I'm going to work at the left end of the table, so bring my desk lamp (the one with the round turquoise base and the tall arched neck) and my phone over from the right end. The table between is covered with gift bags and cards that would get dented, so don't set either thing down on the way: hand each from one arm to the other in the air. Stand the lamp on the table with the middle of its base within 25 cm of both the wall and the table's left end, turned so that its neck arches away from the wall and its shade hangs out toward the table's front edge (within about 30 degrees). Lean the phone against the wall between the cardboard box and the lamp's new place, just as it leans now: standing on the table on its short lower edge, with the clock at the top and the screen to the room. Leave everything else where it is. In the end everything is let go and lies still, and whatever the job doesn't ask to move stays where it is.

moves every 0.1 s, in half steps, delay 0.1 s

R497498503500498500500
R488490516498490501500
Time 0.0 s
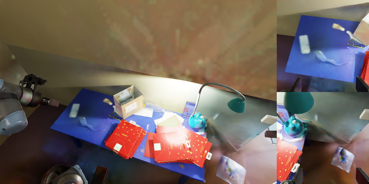C547 R649656328509589545599498484087 L383654372508587548599500483088

R475478535496480501500
R461464557494468502500
R445452581492456502500
R430442604492444502500
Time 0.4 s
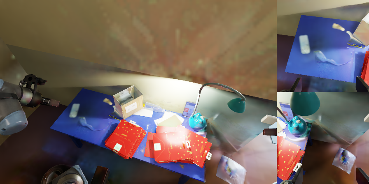C547 R647654332505589545600498492087 L383654372508587548599500483088

R418436626493432504500
R411432645495424506500
R405434661498418507500
R405436674502414508500
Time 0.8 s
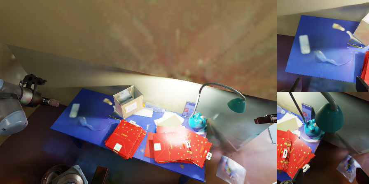C547 R636646348490591541598500522087 L383654372508587548599500483088

R405444682507412508500
R410450683512414511500
R417460681514418511500
R427468671516424512500
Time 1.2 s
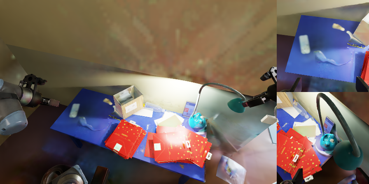C547 R625639370473589536583503555087 L383654372508587548599500483088

R437478656518430511500
R448484636518440511500
R460490612515452510500
R472494581512464507500
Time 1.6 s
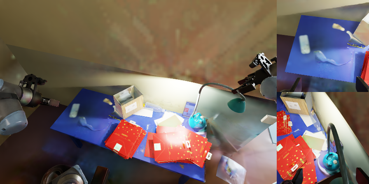C547 R618637386460586533566502575087 L383654372508587548599500483088

R482498553507478504500
R490498530505488503500
R494500516502494501500
R498500509
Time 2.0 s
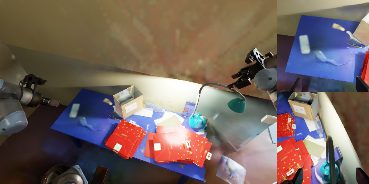C547 R615636394455583531557500582087 L383654372508587548599500483088

R499500504
hold
hold
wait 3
R497508503500500500460
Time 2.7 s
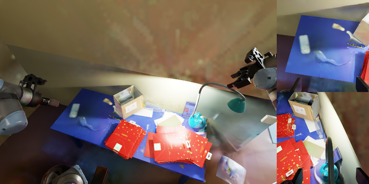C547 R615636394454583531557500582087 L383654372508587548599500483088

R494518508500500500460
R489528512500500500460
R486538515
R482542518500500500465
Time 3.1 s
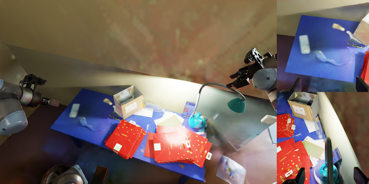C547 R614638395454583532557500582066 L383654372508587548599500483088

R486538515500500500480
R484540515500500500495
R484540515
R482542516
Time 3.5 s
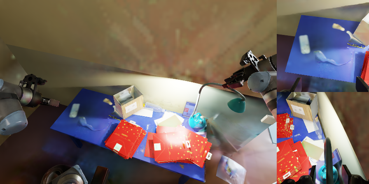C547 R613642397454583532557500582047 L383654372508587548599500483088

R485538513
R485538513
R485538513
R488530510
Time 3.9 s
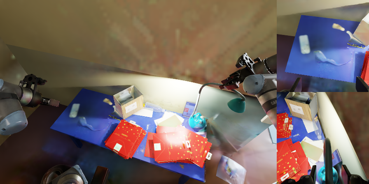C547 R611646399454583532557500582046 L383654372508587548599500483088

R492522507
R493514504498500499460
R496510501498500499460
R496506501498500501460
